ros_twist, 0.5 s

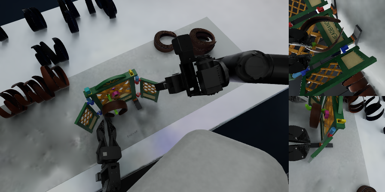R 402 -154 265, 46 26 -85, 2 -96 -28, 0. L 392 91 155, 95 -23 -19, 29 82 48, 16. Camera 165 21 872, 34 -17 -93, -44 -90 0

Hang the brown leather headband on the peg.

right_twist: {linear: {x: 0.000, y: 0.000, z: 0.000}, angular: {x: 0.00, y: 0.00, z: 0.00}}
right_gripper: {position: 0.000}
left_twist: {linear: {x: -0.029, y: 0.067, z: 0.006}, angular: {x: 0.01, y: 0.01, z: -0.30}}
left_gripper: {position: 0.016}
